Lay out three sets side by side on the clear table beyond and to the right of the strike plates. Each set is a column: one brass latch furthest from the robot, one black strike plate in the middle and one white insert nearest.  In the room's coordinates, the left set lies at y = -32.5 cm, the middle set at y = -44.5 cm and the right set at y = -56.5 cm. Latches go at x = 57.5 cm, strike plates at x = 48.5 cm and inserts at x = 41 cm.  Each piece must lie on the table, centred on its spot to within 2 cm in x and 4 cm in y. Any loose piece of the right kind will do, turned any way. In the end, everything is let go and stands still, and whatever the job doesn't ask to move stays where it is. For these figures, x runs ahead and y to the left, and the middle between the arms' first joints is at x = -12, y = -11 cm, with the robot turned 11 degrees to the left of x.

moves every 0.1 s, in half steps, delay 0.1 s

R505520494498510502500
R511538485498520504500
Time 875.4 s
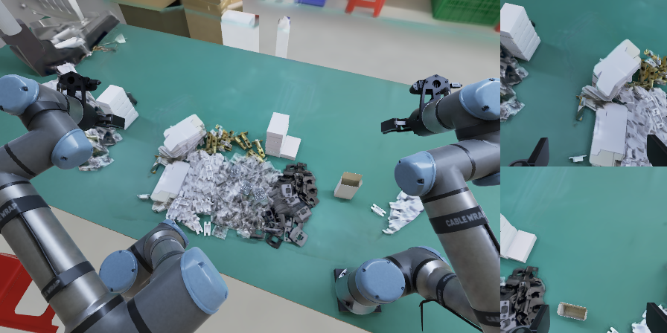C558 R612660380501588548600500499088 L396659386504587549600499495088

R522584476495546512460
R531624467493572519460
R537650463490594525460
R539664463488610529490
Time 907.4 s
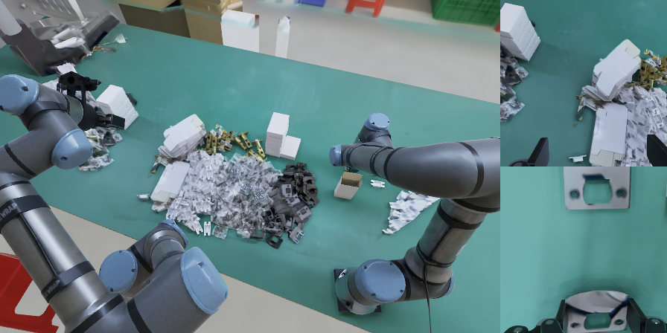C558 R616766415501600504478504402057 L396659386504587549600499495088

hold
R500496502500502500514
R500496502500502500510
R500496502500502500510
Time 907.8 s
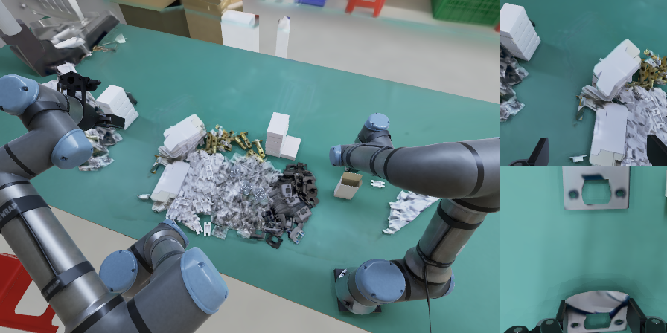C558 R616766414501600504478504402057 L396659386504587549600499495088

R500496502500500500510
R500496502500500500505
R500496502
hold
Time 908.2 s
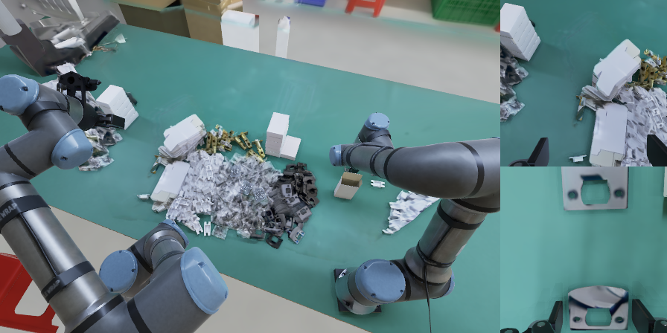C558 R616766414501600504478504403066 L396659386504587549600499495088

hold
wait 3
R500478498
R498454498
R482426499500502500500
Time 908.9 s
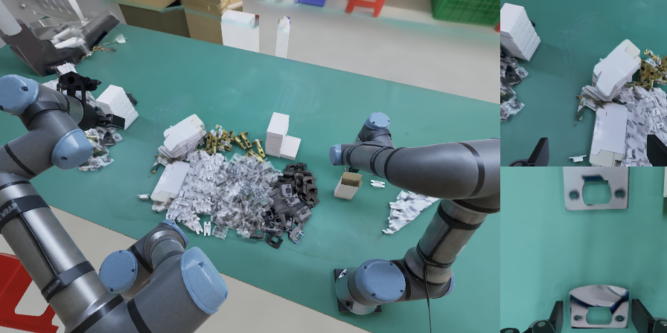C558 R616765414501600504478504403066 L396659386504587549600499495088

R464406501500504500500
R416408507500514500500
R373416512500522500500
R334436504500532500500
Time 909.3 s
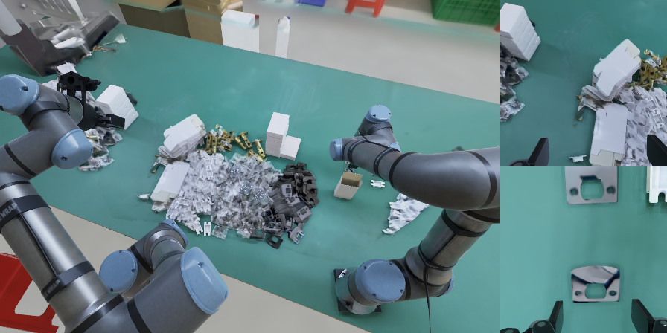C558 R611755415501600504476504403066 L396659386504587549600499495088

R309450494500540500500
R308466455500548500500
R313478421500552498500
R339488377498556498500
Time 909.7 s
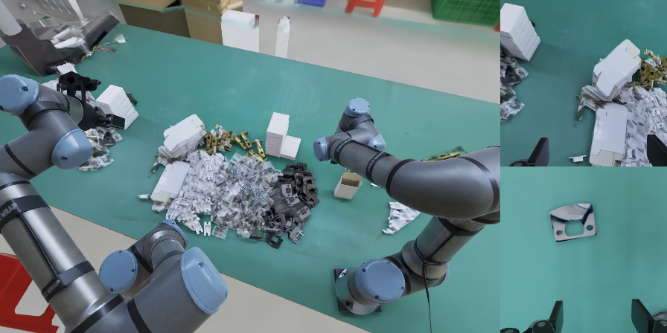C558 R590748414501600504461504408066 L396659386504587549600499495088

R363496343498558498500
R389500316498558500500
R409504301500558500500
R423506292500556500500
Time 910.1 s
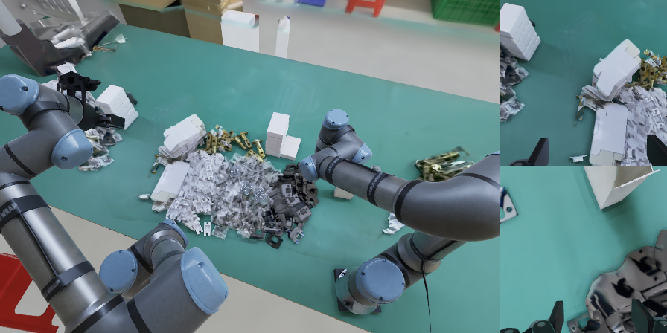C558 R573747400502600503443504418066 L396659386504587549600499495088

R430508287500554500500
R437510294500546500500
R442514304498540500500
R457524347498528500500
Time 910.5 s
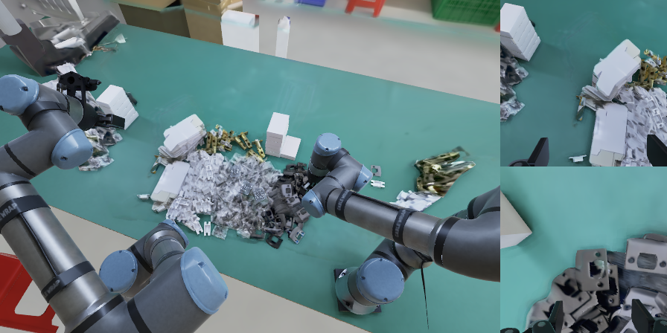C558 R562747372503600502424504435066 L396659386504587549600499495088

R471534386498518500500
R484530429500510500500
R493524460500506500500
R496514480
